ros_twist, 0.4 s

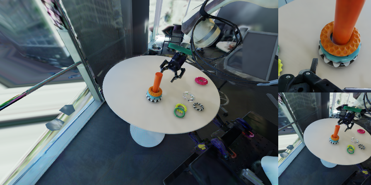R 595 137 121, -15 68 -72, 97 23 1, 88. Camera 276 507 469, 60 -35 -72, -48 -88 2

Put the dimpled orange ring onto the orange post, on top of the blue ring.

twist: {linear: {x: -0.002, y: 0.004, z: -0.003}, angular: {x: 0.00, y: 0.01, z: 0.01}}
gripper: {position: 0.088}
